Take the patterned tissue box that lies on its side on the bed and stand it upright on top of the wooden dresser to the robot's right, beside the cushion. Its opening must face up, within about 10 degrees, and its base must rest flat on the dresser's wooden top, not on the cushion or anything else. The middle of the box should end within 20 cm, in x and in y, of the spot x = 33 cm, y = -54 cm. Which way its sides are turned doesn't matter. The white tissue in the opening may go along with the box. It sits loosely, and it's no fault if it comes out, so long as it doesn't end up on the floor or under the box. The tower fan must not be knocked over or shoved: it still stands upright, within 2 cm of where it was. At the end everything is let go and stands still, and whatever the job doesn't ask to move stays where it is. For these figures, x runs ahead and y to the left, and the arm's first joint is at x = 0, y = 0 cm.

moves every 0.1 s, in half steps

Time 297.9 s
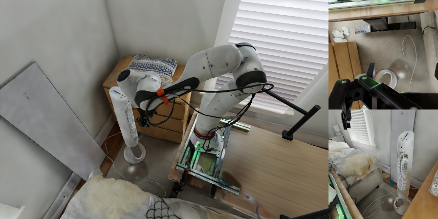C551 R483702394530596502456516412088e579607391

R493508486493496499460
R488516474486492498460
R477532448472486499460
R464544426460480500460
R454562404446474498460
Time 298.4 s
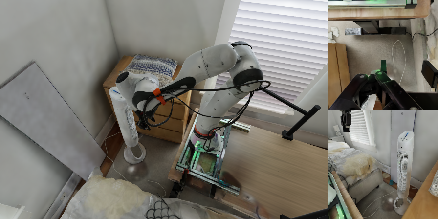C551 R481706387530595492462505408052e574606393

R448572390436470497469
R443582380432468496478
R440584378430466495488
R437584375429466496500
R435584374429464496500
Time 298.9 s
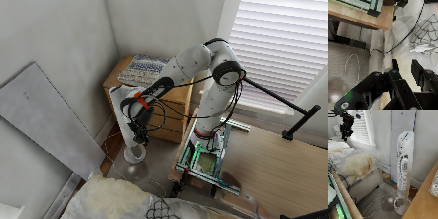C551 R474721366537584461481466408026e553605399

R437586375429464496500
R438590374427466495500
R442594375426466496500
R447598373426466496500
R455600373426466496500
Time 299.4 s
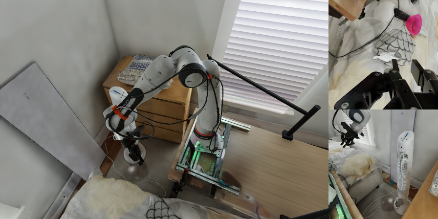C551 R468738344550561439499430429026e521616403

R462600371425464495500
R473600373425464495500
R479602375423466494500
R489594392429470493500
R495588405434472493500
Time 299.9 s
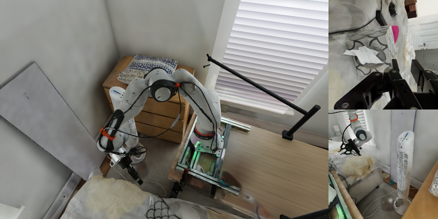C551 R468757324566531432508407465026e493643405

R498572429447478496500
R501560448459482498500
R501540466476486500500
R499526477486490501500
R496510489492492503500
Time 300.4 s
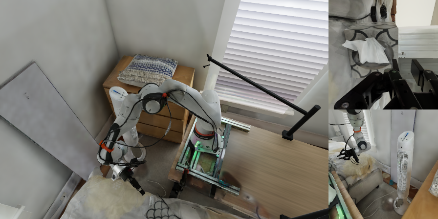C551 R470768314571516431508401485026e483663404

R495498496495492503500
R494494500497494503500
R495492503497494503500
R497494503497494503500
R500494503499494502500
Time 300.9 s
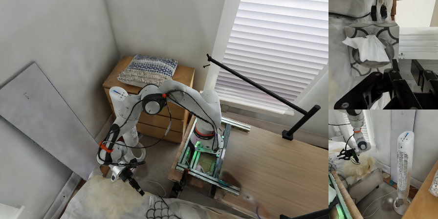C551 R470768314572516432509401486026e483664403

R499496502
hold
hold
hold
hold
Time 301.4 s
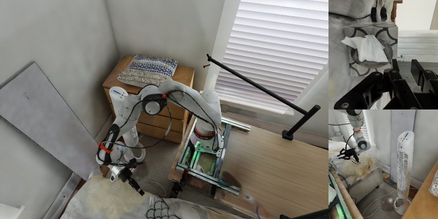C551 R469768314573516433510401487026e483664403

hold
hold
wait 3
R507502492
R512506484
R524512470500500500500
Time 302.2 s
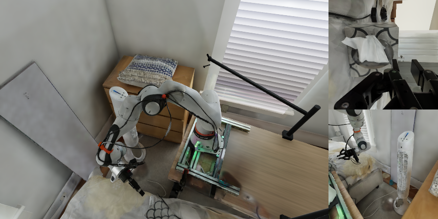C551 R470768314573516434509401487026e483665402

R533516457
R538518448499500502500
R540520445
R539518449
R535514454499506502500
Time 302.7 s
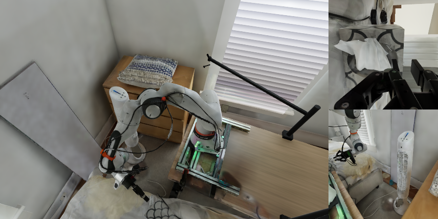C551 R477771306576515436509401487026e482667399

R532510461497508503500
R526508464497508503500
R525508469499508504500
R522506469500508503500
R521506470500508503500
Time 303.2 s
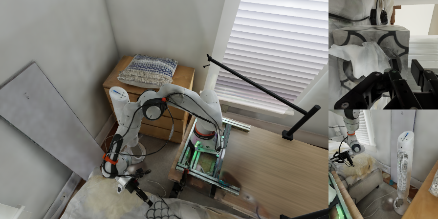C551 R482772302576515437509401488026e482667397

R519504472500508503500
R515504476500508503500
R512504481499508504500
R508502485499508504500
R503502487499510504500
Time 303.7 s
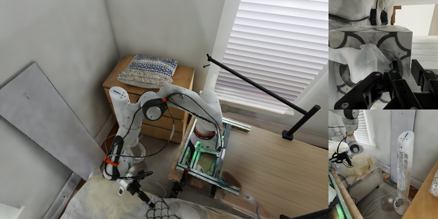C551 R484773299576515437509401488026e483667396

R502500489499510502500
R501500490499508502500
R502500491500508503474
R502500494500506503474
R503498497500504503477
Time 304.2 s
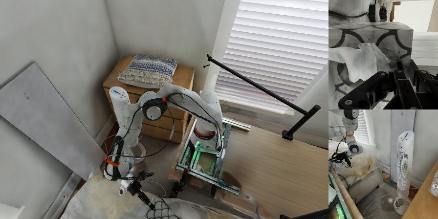C551 R485773298574514434509401489014e483667396

R500502503503502503486
R499502504502502501486
R497500503502500501486
R497500503
R497500503
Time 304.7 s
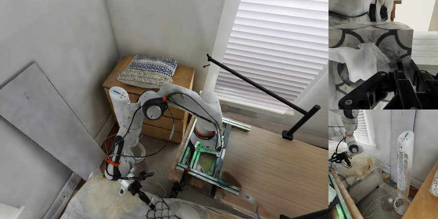C551 R485773298573515434510401488014e483666396

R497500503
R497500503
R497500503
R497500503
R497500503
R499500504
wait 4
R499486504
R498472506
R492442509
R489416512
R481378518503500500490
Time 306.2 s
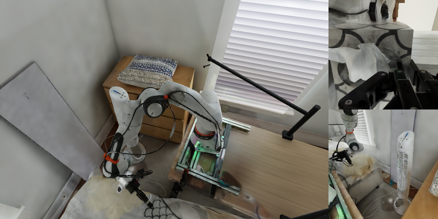C551 R481768299572518433513402487014e485661397

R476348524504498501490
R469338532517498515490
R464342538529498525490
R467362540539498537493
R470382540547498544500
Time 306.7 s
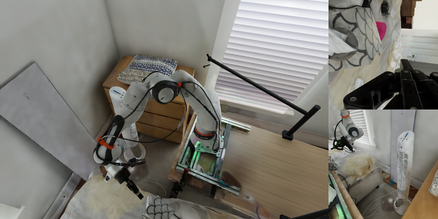C551 R470743305568537437527407474000e495639400

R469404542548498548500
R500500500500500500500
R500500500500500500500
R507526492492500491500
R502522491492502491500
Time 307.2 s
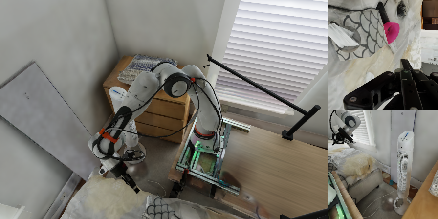C551 R466736310563552442537415463000e505627398

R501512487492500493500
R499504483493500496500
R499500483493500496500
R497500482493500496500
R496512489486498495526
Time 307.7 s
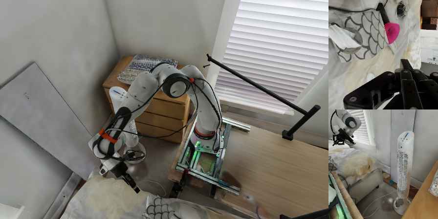C551 R467737310563551442537414464002e503629399

R494522495481496494526
R493544508472494489523
R491560519465492488514
R492584530454488483505
R492602536448486481500
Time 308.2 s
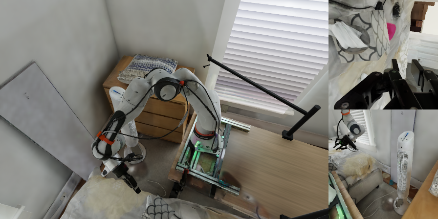C551 R466747312567539437535408481026e495639402

R499606526448484481500
R504604517449484482500
R509584502458486484500
R511564494465486488500
R508540491477488493500
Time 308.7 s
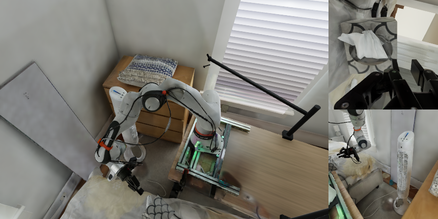C551 R469765315573514433526404508026e483664407

R507522492486490498500
R502504494493492499500
R503494497496490502500
R504492501497490500500
R506492502497492500500
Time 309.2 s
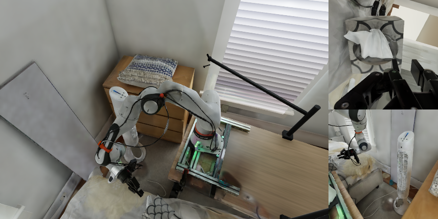C551 R468767313574511433526404512026e482670407

R509494502498492499500
R509496502498492499500
R506498502500494500500
hold
hold
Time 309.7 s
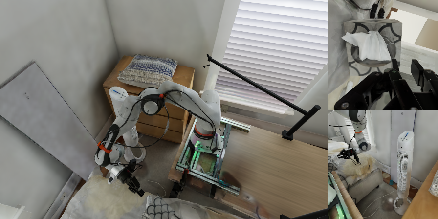C551 R469767314576511435525404514026e482671406

hold
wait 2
R507502492
R515504486
R524508476
R532512467502498501500
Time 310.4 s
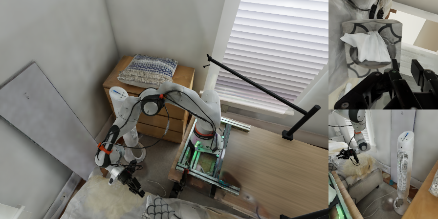C551 R471767312577510436525404515026e481671405

R540516461
R543518458
R540516461
R536514468
R531512471503506503500
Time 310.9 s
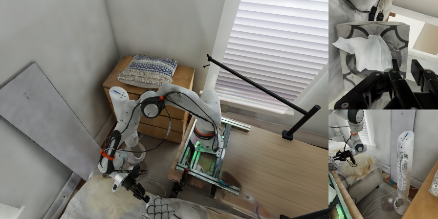C551 R478769306578510439524404515026e481672402

R528510474502506504500
R528508474500506503500
R527506473500508503500
R525506474500508503500
R521506476500508503500
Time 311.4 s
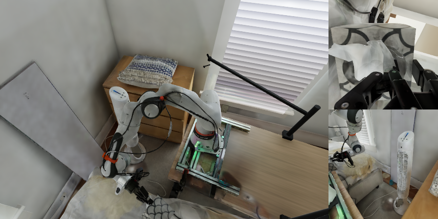C551 R482770302579510439524404515026e481672401

R517504480500508503500
R513504482500508503500
R508504485500508503500
R506504487500508503500
R504504490500508503500
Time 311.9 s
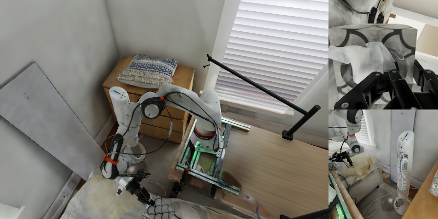C551 R484770301579510440524404515026e481672400

R504504490500508503500
R504504490500508503500
R504504490500508503500
R504504493500508503500
R503502497502504504500
hold
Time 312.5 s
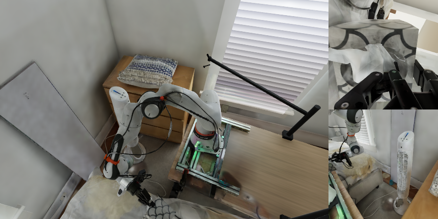C551 R485771299577510437524404515026e481671400

R499502504
R500502506
R500502506
R500500506
R499500504
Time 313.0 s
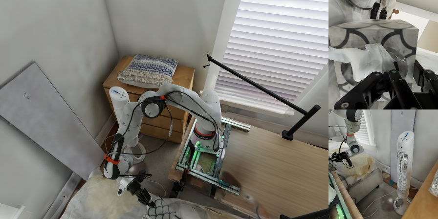C551 R484771299576512436526404514026e482669400

R499500504
R503498505505498504500
R505496507511498509500
R505496507511498509474
R506496505509498505474
R505498504507498504477
R503506500506498502486
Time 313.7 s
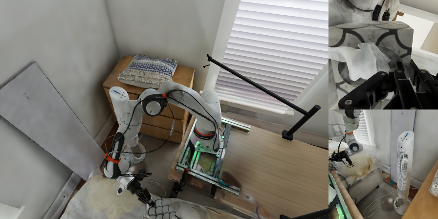C551 R485770300576517437530405511014e483665400

R503506500506498500486
R503506500504498498486
R503506500
R502506501
R502506501
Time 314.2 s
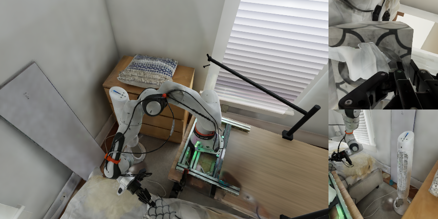C551 R485770300576517437529405510014e483665400

R500506500
R499506502
R499504502
R499504502
R499504502
R499504502
R499504502
R499504502
R499504502
R499500502
R499496502
R497488503
R497482503
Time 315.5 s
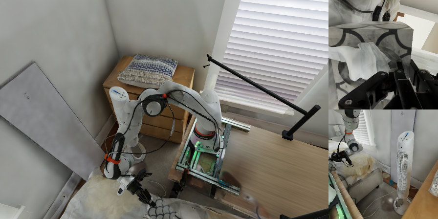C551 R485770300576517438529405509014e483665399

R497474503
R497466503
R497462503
R500458503
R502460501
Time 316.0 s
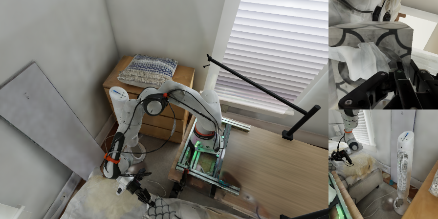C551 R485768300577519438530405508014e483663399

R503464500
R504468498
R504470498
R504472498
R503472497
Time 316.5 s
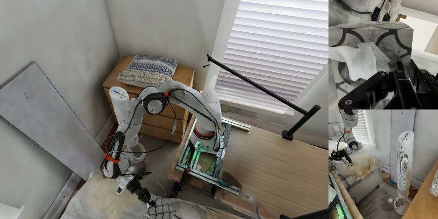C551 R485767301577520439530405507014e484661399

R500474497
R500478497
R498484499
R499492502
R497496500
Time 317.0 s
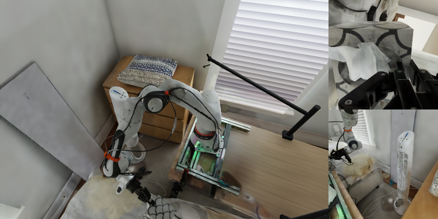C551 R485764301577518439530405509014e484660400

hold
R498500496
R500502494
R501504496
R500504497
R500504497
R500504497
R500504497
R500504497
R500504497
R500504497
R497502497
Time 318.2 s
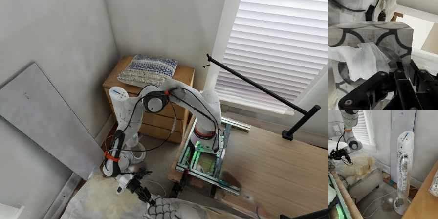C551 R485764300577517438529405509014e484661401

R497502497
R497502497
R497502497
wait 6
R497488503
R496474505
R489446509
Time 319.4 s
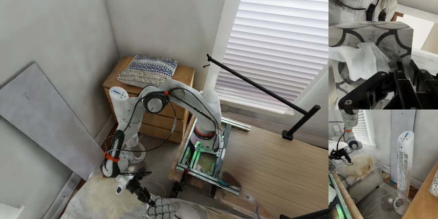C551 R485763300577517438529405510014e484660401

R484420515
R471388530508500509490
R459366541517500517490
R455366551529500531490
R460374558538500541490
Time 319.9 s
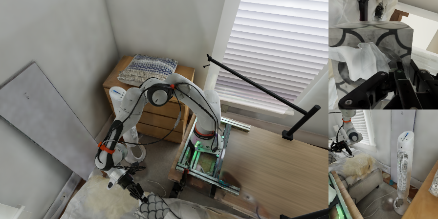C551 R475746301574525438537407506014e490647402

R466392563546500548490
R467410567552500553490
R464430572555500556490
R457442574553500558490
R445446574553500558490
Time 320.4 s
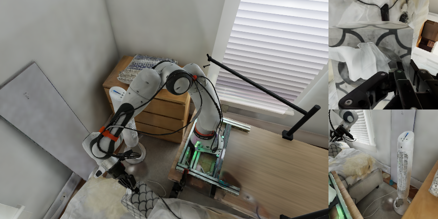C551 R465727309562560449562423485014e508625399

R437448575552502559490
R431452575546502551490
R427454577538504541490
R435464568527504529490
R439472558518504519490
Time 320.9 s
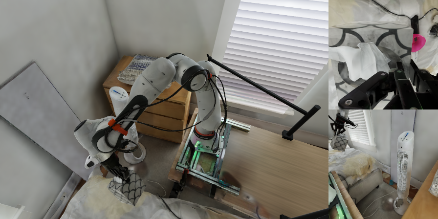C551 R454717318544582464578445471014e520616397

R457486542512502511490
R474496533510502506490
R488502526509500505490
R493502520507500504490
R493502520507500504490
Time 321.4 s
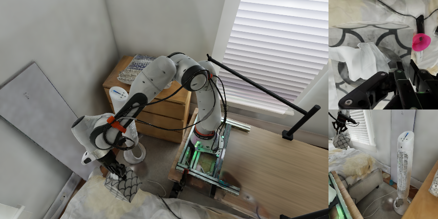C551 R450716320542584464580447470014e521615397

R493502520507500504490
R494502519507500504490
R497498513506500502490
R499496507
R500496503
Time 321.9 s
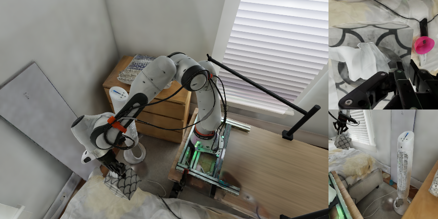C551 R449717323541585467580450468014e521615397

R503496500
hold
hold
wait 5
R495492517
R492480536
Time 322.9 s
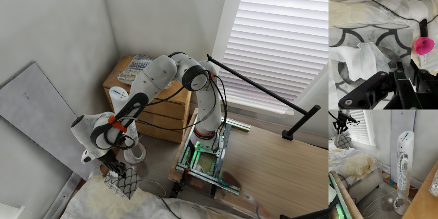C551 R449716324541585468580450468014e522615397

R485460569500502503490
R476442596502502504490
R470422631505504512490
R467408655508506515490
R471404669513510522490
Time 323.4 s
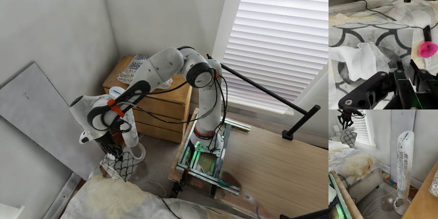C551 R444705344536588470580454462014e529611400

R476406676517512526490
R482414678523516528490
R489422679526520528490
R496432680527524527490
R499440683529526525490
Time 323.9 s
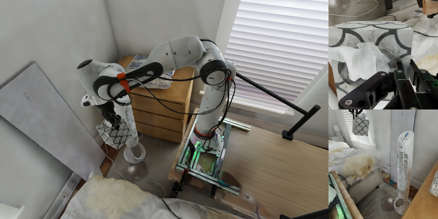C551 R438687378517597481580475445014e545606400

R503448687530530524490
R505454688530534524490
R508464688527540521490
R508470688525542520490
R513478688519542514490
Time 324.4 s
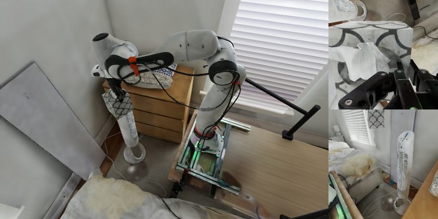C551 R441676415503600496566495425014e556604399

R518484689515542510490
R523492688510542506490
R528498690506542505490
R535500688505542504490
R538500687505542504490
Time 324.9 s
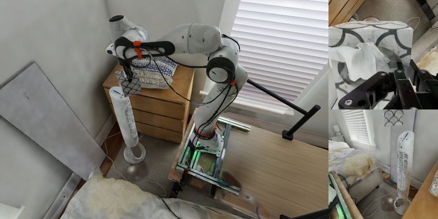C551 R450673451501600500542500409014e559604401

R543504684503540503490
R547508683503540503490
R557516678503540503490
R565522677502542501490
R577530669502542501490
